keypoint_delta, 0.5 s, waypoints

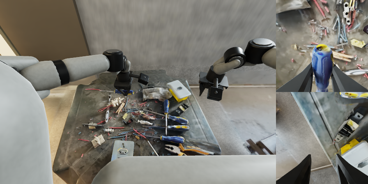R 293 439 405, -1 100 -2, -95 0 32, 37. L -61 474 457, 4 100 2, -14 2 -99, 26. Base. Camera 563, 0 72 69, 100 1 0

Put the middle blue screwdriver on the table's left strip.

R433511495503500523510501513 L395504564494500532482501480 B500500500
